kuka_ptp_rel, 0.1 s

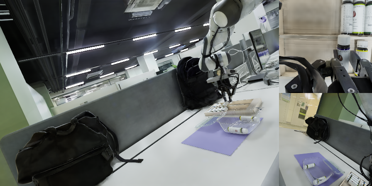R joints -20 56 -20 -79 31 121 33, 585 -359 55, -3 22 -97, 100 8 -1, 22. Camera 60 579 377, 86 -51 -5, -49 -79 -38

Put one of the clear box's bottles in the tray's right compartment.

PTP_REL {A1 -0.18, A2 0.30, A3 0.00, A4 0.44, A5 -0.02, A6 -0.12, A7 -0.03}
GRIP(0.0)
